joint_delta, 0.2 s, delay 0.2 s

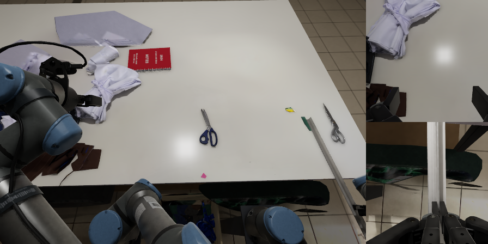R joints -163 -99 -132 -35 103 -78, 59 -737 27, 24 1 -97, 9 -100 1, 4. L joints -45 -54 -110 -85 70 41, 376 364 415, 47 -2 -88, -1 -100 1, 88. Camera -4 41 949, 49 -1 -87, -3 -100 0

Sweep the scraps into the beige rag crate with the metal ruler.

R509531463505500498496
